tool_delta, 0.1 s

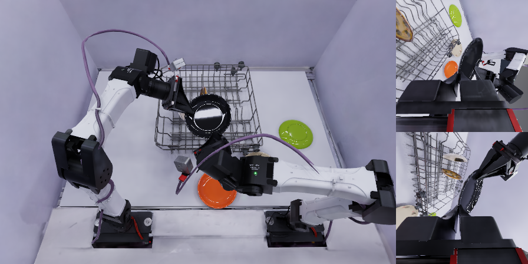R 55 596 335, -34 45 83, -28 -89 36, 4. L -21 587 426, 89 46 4, 43 -80 -42, 5. Camera 858, 1 86 50, 100 -1 0

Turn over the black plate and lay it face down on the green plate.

R500500500500500500535 L500500500500500500495
